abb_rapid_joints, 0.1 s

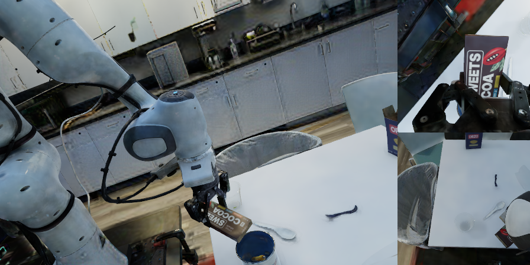R joints 17 -3 -13 -164 12 157 41, 336 33 151, -8 10 -99, 76 65 1, 64. Camera 404 -533 615, -5 93 -38, 94 -9 -33
MoveAbsJ [17.0,-2.7,-13.1,-164.2,12.0,157.1,40.7], vmax, fine, tool0;
g_MoveTo 64.1;

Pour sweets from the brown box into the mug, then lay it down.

MoveAbsJ [16.8,-2.4,-12.5,-164.1,12.2,157.2,40.9], vmax, fine, tool0;
g_MoveTo 64.4;
